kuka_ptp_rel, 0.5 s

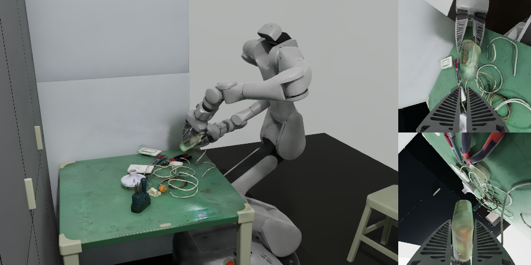R joints -121 -8 9 -107 137 -47 1, 347 -114 135, 87 50 -2, -36 61 -71, 49. L joints -16 73 106 -138 7 4 -37, 417 -5 206, 23 -61 -76, -46 61 -64, 11. Camera 955 1693 877, -32 -88 -34, -94 34 0

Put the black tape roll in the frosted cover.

R: GRIP(38.9)
L: PTP_REL {A1 2.73, A2 -20.71, A3 -7.57, A4 21.39, A5 -5.00, A6 12.55, A7 -10.52}
L: GRIP(10.8)
